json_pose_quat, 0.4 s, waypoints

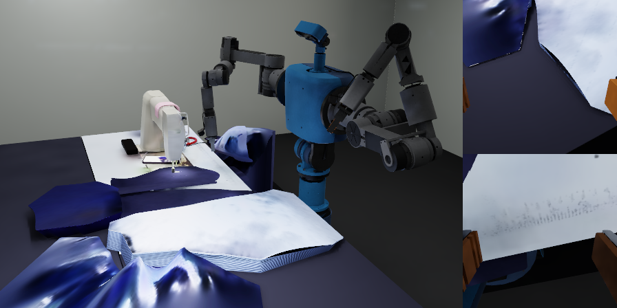R 292 -344 84, -9 0 -100, -24 -97 2, 53. L 228 493 401, 56 -8 -82, -51 -82 -27, 68. Camera 944 1677 822, -32 -88 -34, -94 34 0
{"right": {"position": [0.292, -0.344, 0.084], "rotation": [0.005, 0.992, -0.122, -0.042], "gripper": 0.053}, "left": {"position": [0.228, 0.493, 0.401], "rotation": [0.054, -0.908, 0.296, -0.291], "gripper": 0.068}}

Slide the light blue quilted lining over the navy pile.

{"right": {"position": [0.279, -0.347, 0.104], "rotation": [0.009, 0.991, -0.119, -0.067], "gripper": 0.068}}
